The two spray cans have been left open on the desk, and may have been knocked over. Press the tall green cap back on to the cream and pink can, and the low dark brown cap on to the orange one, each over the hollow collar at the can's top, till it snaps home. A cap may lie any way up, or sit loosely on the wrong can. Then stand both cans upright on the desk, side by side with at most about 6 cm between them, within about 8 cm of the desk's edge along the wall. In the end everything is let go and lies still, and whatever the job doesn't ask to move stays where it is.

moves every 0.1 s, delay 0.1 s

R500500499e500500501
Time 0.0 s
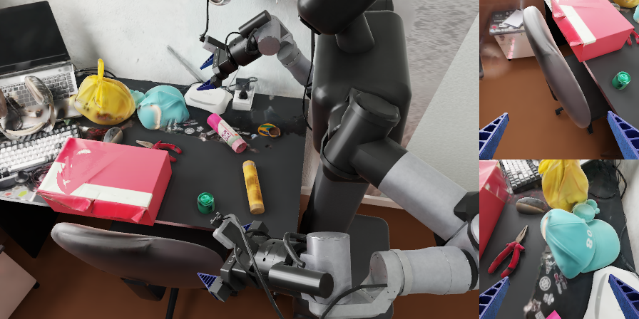C552 R464718501418557503503500600104e569714493 L486691334430559541550500586104e599649318

R500501495498500499500e499500502
R500503490495501498500e498499504
R500504485493501497500e497499506
R501506481491501496500e496498508
R502508479490502495500e496498510
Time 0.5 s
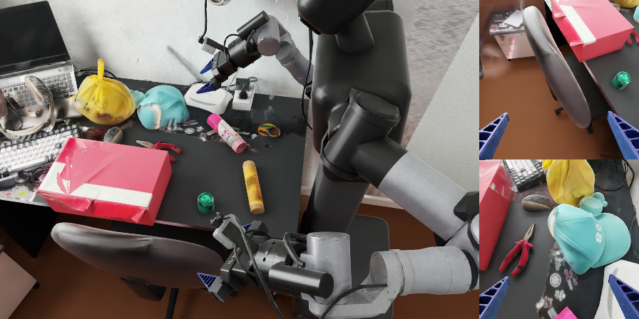C552 R464720495420561498506510599104e568714495 L486691334430559541550500586104e599649318

R503510477489502494500e495497511
R505512475488503493500e494497512
R508514475488504491500e494496513
R511516476489505489500e492495514
R514516478489506488500e492494515
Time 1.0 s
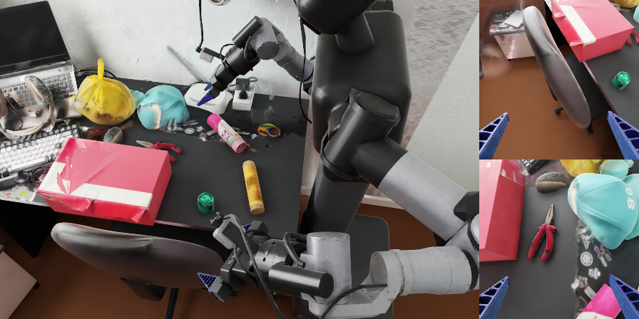C552 R468726483430570490517530594104e565712501 L486691334430559541550500586104e599649318

R516518480490507488500e493494515
R518519483491509487500e493493515
R520520486492510486500e492493515
R521519490494510486500e492492514
R523519494496511486500e493492514
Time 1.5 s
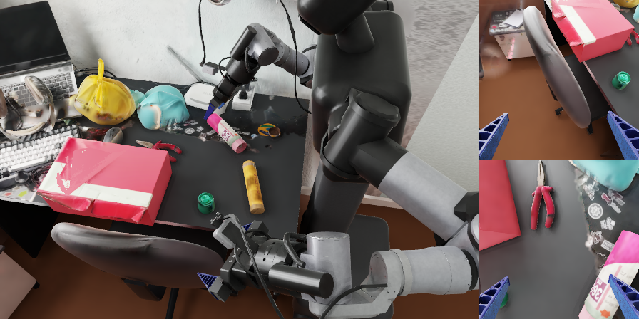C552 R476735475445582488539539583104e561709508 L486691334430559541550500586104e599649318

R523519497497512487500e493492513
R523518500499512487500e494492512
R522516503500511488500e494492511
R520513505500511490500e495493511
R518512506501511491500e496493510
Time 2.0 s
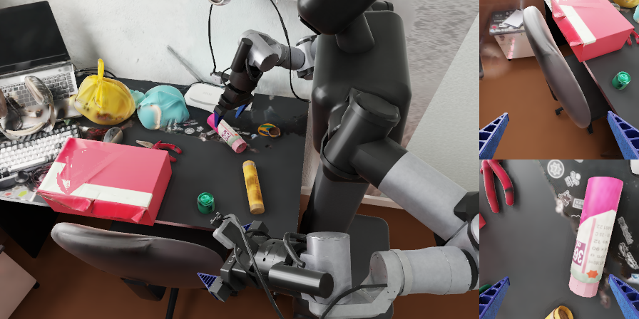C552 R489744475464593495567529568104e558705514 L486691334430559541550500586104e599649318

R516510506502509492500e496494508
R513508506502507494500e497495506
R509505505501505496500e499497505
R506503503501503497500e499498503
R502501502e499499501
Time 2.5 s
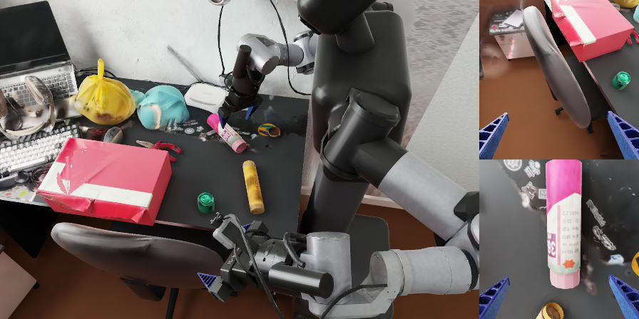C552 R495748478473596501578521560104e556703517 L486691334430559541550500586104e599649318

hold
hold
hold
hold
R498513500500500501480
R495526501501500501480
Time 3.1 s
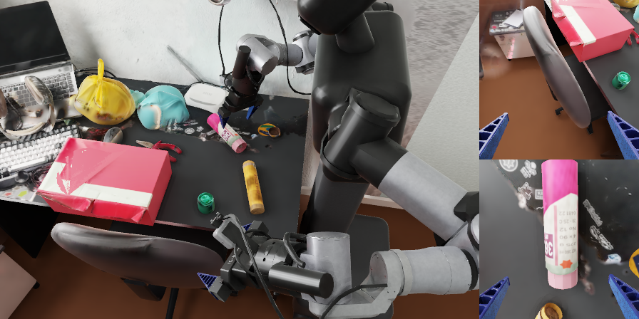C552 R494749478472596501577522560095e556703518 L486691334430559541550500586104e599649318

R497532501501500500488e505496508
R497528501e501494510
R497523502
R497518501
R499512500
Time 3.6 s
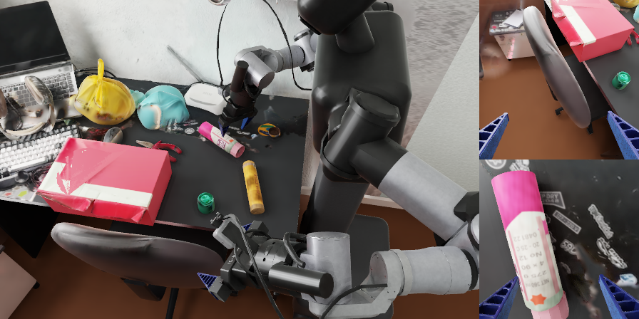C552 R492761478472596502577521560084e558702520 L486691334430559541550500586104e599649318

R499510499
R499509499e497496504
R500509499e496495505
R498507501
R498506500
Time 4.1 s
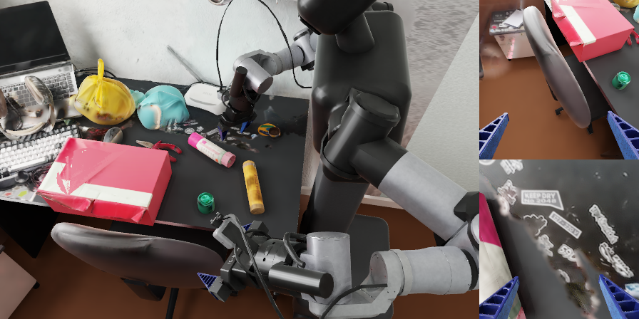C552 R492766478472596502577521560084e558701521 L486691334430559541550500586104e599649318

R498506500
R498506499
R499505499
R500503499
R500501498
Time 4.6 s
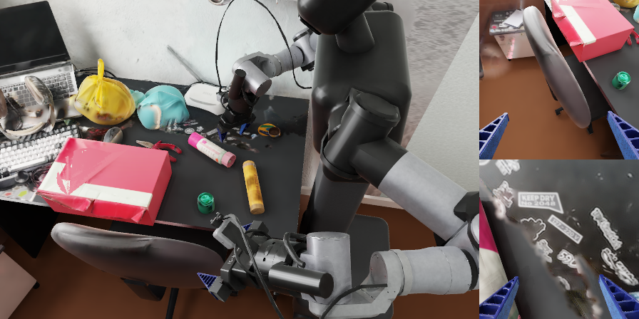C552 R491768479472596502577521560084e558702520 L486691334430559541550500586104e599649318

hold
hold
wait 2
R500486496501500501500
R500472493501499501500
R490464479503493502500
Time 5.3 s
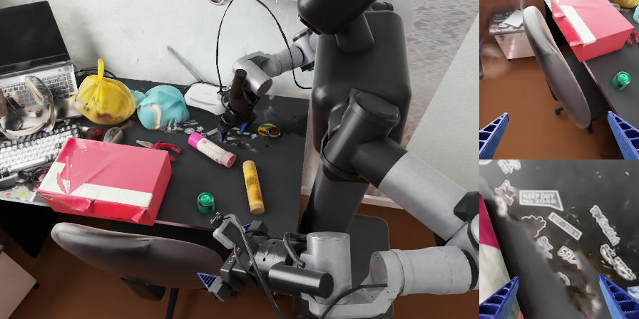C552 R491764477472596503577521560084e555701519 L486691334430559541550500586104e599649318

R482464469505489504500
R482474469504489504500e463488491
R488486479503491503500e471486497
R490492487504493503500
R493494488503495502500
